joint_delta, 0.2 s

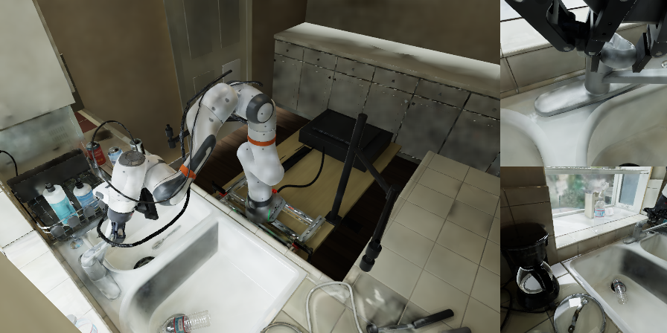R joints -11 -3 3 -122 -12 142 23, 618 -115 165, 36 -17 -92, -40 -92 1, 37. Camera 741 616 1001, -56 -51 -66, -67 74 0

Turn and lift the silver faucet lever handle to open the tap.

R499489465476606542274464
